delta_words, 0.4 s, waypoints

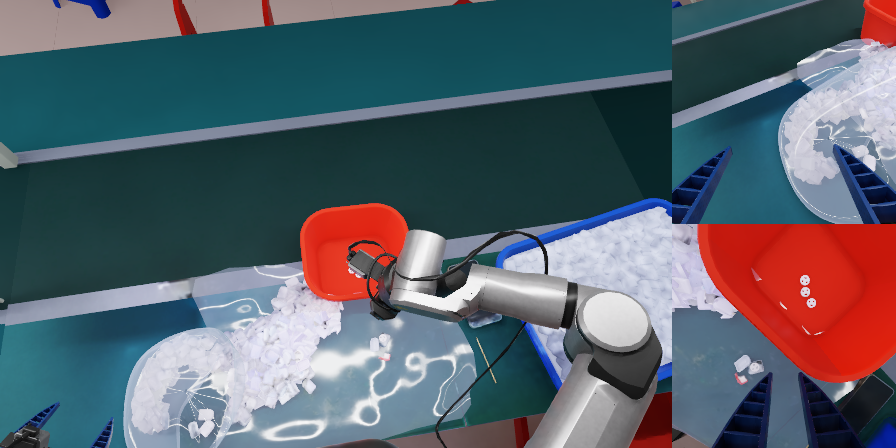R 109 958 277, -9 98 17, 60 -8 79, 25. L -465 908 36, 18 57 80, 97 4 -25, 102. Camera 1115, 0 90 43, 100 0 0

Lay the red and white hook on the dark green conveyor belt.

R right 10 down 117 near 101 tipnear 9 ccw 26 tipright 7 open 1 L open 1
